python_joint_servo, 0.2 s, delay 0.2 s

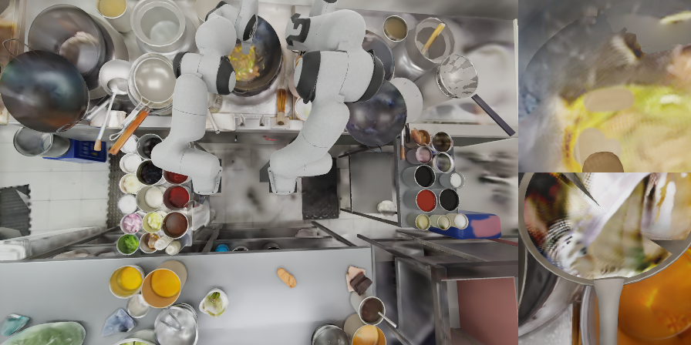R joints 0 21 -7 -114 4 138 36, 612 -303 239, 5 0 -100, -2 -100 0, 11. L joints -14 60 -7 -65 11 130 120, 751 -11 133, 12 1 -99, -98 14 -12, 13. Camera -89 -3 1053, 7 -8 -99, 0 -100 8
right.servo_j([0.002, 0.360, -0.128, -1.997, 0.073, 2.403, 0.636])
right.gripper.move(0.011)
left.servo_j([-0.243, 1.045, -0.114, -1.127, 0.183, 2.275, 2.089])
left.gripper.move(0.013)

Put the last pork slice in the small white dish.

right.gripper.move(0.000)
left.servo_j([-0.232, 1.020, -0.117, -1.163, 0.176, 2.288, 2.088])
left.gripper.move(0.014)
